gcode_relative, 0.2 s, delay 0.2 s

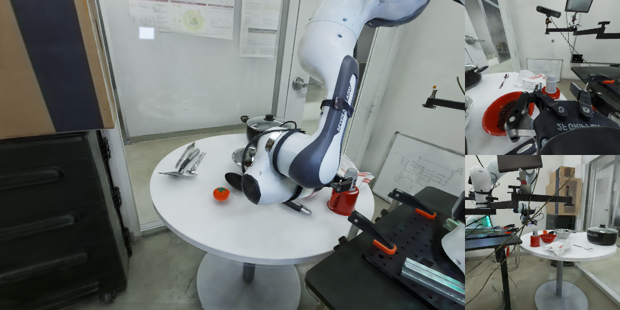R 340 -46 162, -2 -99 -17, -100 2 0, 69. Camera 33 550 506, 74 -50 -45, -55 -83 3

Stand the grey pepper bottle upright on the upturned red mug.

M2
